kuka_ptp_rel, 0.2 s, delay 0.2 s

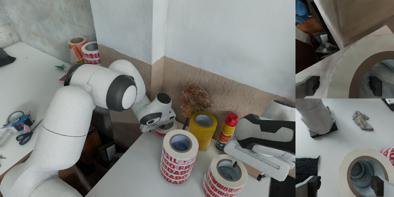R joints 10 -21 -6 -160 6 123 -113, 306 -266 219, -27 10 -96, 37 93 0, 77. L joints -14 41 -2 -114 34 159 -42, 580 131 21, 16 14 -98, 65 -76 0, 76. Camera -126 -6 873, 73 19 -66, 26 -97 0

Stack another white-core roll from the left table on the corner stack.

R: GRIP(78.0)
L: PTP_REL {A1 0.72, A2 -5.06, A3 -0.49, A4 -4.60, A5 -0.55, A6 -0.25, A7 0.18}
L: GRIP(78.0)
